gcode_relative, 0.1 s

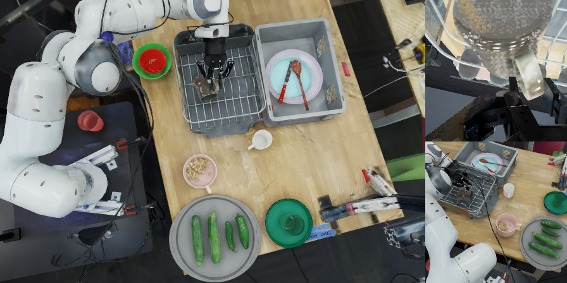R 521 264 166, -14 -80 -58, 98 -2 -21, 29. Camera 442 -86 1114, 3 15 -99, 98 -18 0

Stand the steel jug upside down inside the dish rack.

G91 G1 X-4.2 Y-0.1 Z0.5 A0.0 B0.0 C0.0 S30.1
